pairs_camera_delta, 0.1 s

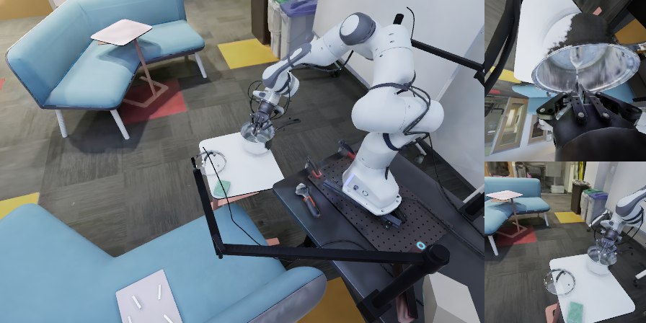R 62 -141 1404, -41 90 16, 81 44 -40, 9. Camera 1057, 0 -67 -75

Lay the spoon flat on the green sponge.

position x=+2 y=-2 z=-5 grip=-9
